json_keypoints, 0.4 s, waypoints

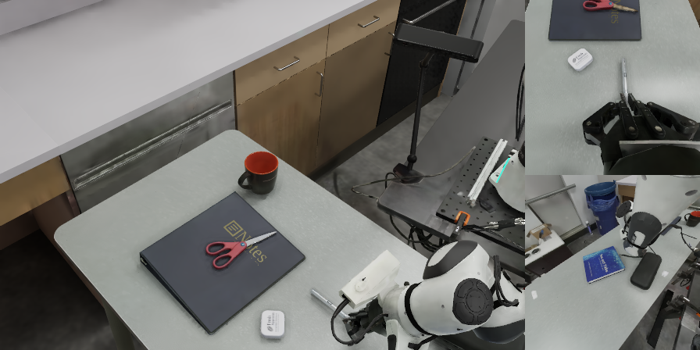R 511 -204 28, -12 -54 -83, -98 21 0, 9. Camera 1072 -39 978, -59 -41 -69, -57 82 0
{"arm": {"points": [525.1, -139.5, 127.5, 525.5, -207.5, 27.5, 496.6, -201.4, 27.6]}}

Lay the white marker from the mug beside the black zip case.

{"arm": {"points": [526.7, -138.5, 121.6, 522.5, -205.4, 21.6, 502.9, -201.2, 21.6]}}
